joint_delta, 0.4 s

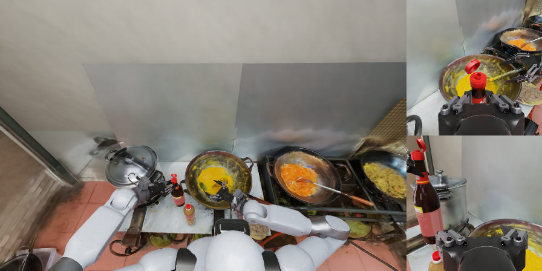R joints -6 35 -43 137 78 -23 29, 420 57 419, 63 69 -34, 74 -67 1, 89. L joints 32 45 5 -130 -101 8 31, 383 235 513, 57 -57 -59, -71 -71 0, 27. Camera -83 59 1382, 68 3 -73, 2 -100 -2

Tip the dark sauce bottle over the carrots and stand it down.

R500500500500500500500501 L624436315552476546484473
